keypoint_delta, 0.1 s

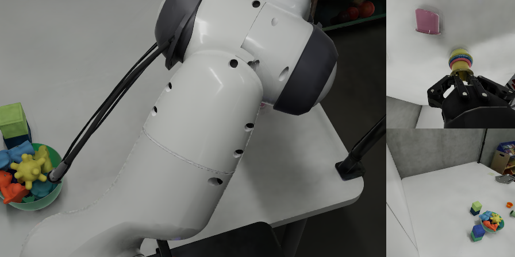R 47 1063 816, -44 90 3, -3 1 -100, 22. Camera 1152, 0 81 58, 100 0 0

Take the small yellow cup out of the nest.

R498480486497498518495496474
